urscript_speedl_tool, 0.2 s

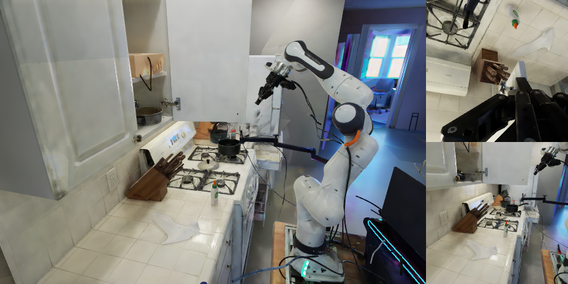R 235 266 1242, -56 82 -12, 19 -2 -98, 0. Camera 816, 0 37 93, 100 0 0

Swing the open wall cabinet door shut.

speedl(in_tool([-0.147, -0.070, 0.092, -0.04, -0.01, -0.11]), a=5)
rq_move(255)
